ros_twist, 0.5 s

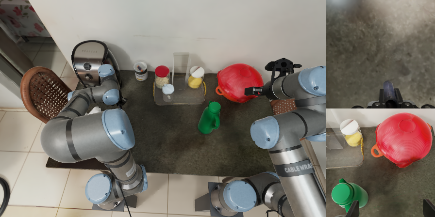R 375 -360 427, 50 1 -87, 1 -100 0, 88. L 497 323 96, 1 0 -100, 33 94 0, 18. Camera -88 18 1035, 52 3 -85, 5 -100 0

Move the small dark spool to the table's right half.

right_twist: {linear: {x: 0.000, y: 0.000, z: 0.000}, angular: {x: 0.00, y: 0.00, z: 0.00}}
right_gripper: {position: 0.088}
left_twist: {linear: {x: 0.008, y: -0.285, z: -0.019}, angular: {x: 0.00, y: -0.01, z: -0.32}}
left_gripper: {position: 0.000}
